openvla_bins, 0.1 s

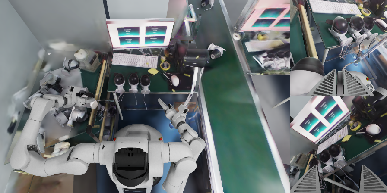R 139 44 1199, -32 -53 78, 75 37 55, 96. L -389 21 1241, 45 -2 89, 87 25 -43, 14. Camera 1292, 2 -46 -89

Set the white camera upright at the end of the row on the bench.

117 129 127 122 110 136 192 135 127 128 128 128 128 0
